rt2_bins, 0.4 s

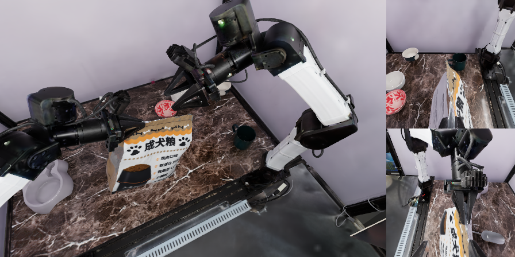R 166 -87 471, 1 92 -39, 100 0 4, 43. L 211 3 366, 5 -92 -39, -100 -6 -1, 9. Camera -107 -3 779, 50 -24 -83, -42 -91 1

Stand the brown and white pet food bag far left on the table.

0 138 122 129 140 141 117 134 192 162 153 114 125 192 255
